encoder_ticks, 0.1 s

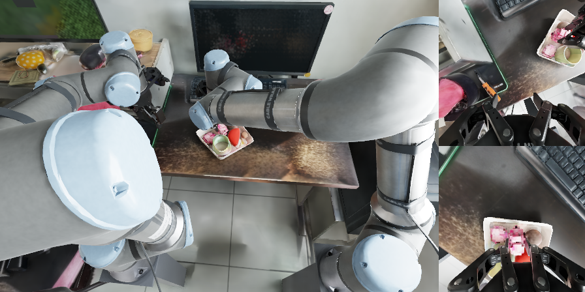R joints -38 -118 -96 -56 90 9, 491 90 57, 0 0 -100, 68 -73 0, 41. L joints -70 -81 -124 -65 90 46, 412 328 158, 0 0 -100, -43 -90 0, 84. Camera -102 11 790, 56 8 -83, 9 -100 -4
1615,700,957,1413,3073,2148,41,1255,1124,635,1313,3071,2567,84

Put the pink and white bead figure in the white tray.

1615,684,945,1440,3073,2149,0,1255,1124,635,1313,3071,2567,84
